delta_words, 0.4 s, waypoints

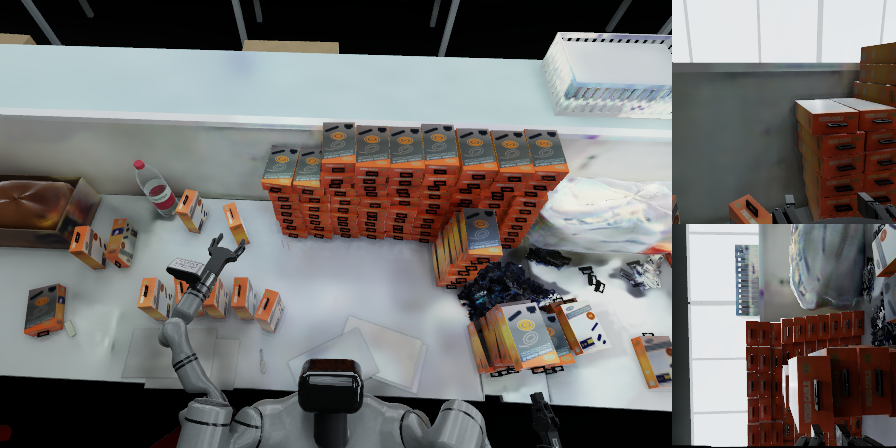R 495 1043 97, -5 5 100, 0 100 -6, 17. L -325 1064 543, 27 26 93, 96 0 -28, 66. Camera 1352, 0 87 49, 100 0 0

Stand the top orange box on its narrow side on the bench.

R right 20 down 2 away 56 cw 2 close 1
